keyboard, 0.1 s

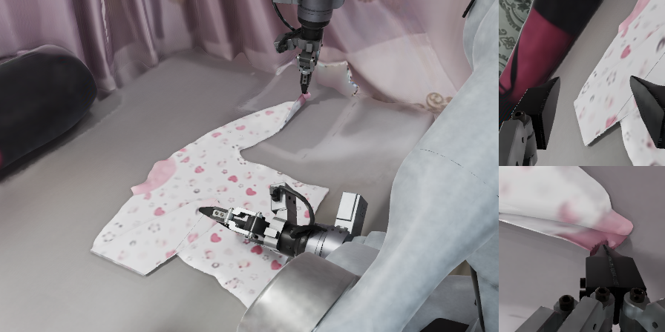R 126 676 1116, -5 100 2, 32 0 95, 0. L -62 634 655, -83 17 53, 43 80 41, 55. Camera 719, 0 63 78, 100 0 0

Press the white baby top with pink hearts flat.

R> d2 s1
